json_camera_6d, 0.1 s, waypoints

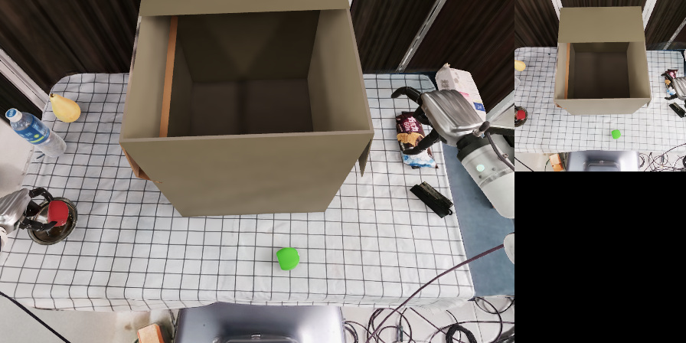R 297 -98 662, -56 12 82, -21 -98 -1, 105, tips -18 63 141, -24 158 141, -27 81 82, -41 81 70, -57 80 61. L -506 102 796, 41 22 88, -34 -87 37, 45, tips -16 86 124, -5 123 148, 9 80 89, 27 80 84, 43 78 76. Camera 882, -2 -40 -92
{"right": {"position": [0.297, -0.098, 0.662], "rotation": [-0.798, 0.179, -0.575, -0.213, -0.977, -0.007], "gripper": 0.105, "thumb": [-0.018, 0.063, 0.141], "index": [-0.024, 0.158, 0.141], "middle": [-0.027, 0.081, 0.082], "ring": [-0.041, 0.081, 0.070], "little": [-0.057, 0.080, 0.061]}, "left": {"position": [-0.506, 0.102, 0.796], "rotation": [-0.847, 0.450, 0.283, -0.335, -0.865, 0.373], "gripper": 0.045, "thumb": [-0.016, 0.086, 0.124], "index": [-0.005, 0.123, 0.148], "middle": [0.009, 0.080, 0.089], "ring": [0.027, 0.080, 0.084], "little": [0.043, 0.078, 0.076]}}

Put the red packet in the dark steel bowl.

{"right": {"position": [0.296, -0.097, 0.662], "rotation": [-0.798, 0.183, -0.574, -0.217, -0.976, -0.009], "gripper": 0.106, "thumb": [-0.018, 0.063, 0.141], "index": [-0.023, 0.159, 0.140], "middle": [-0.027, 0.081, 0.082], "ring": [-0.041, 0.081, 0.070], "little": [-0.057, 0.080, 0.061]}, "left": {"position": [-0.522, 0.102, 0.803], "rotation": [-0.828, 0.479, 0.290, -0.362, -0.853, 0.375], "gripper": 0.000, "thumb": [-0.016, 0.086, 0.125], "index": [-0.005, 0.123, 0.148], "middle": [0.009, 0.080, 0.089], "ring": [0.027, 0.080, 0.084], "little": [0.043, 0.078, 0.076]}}
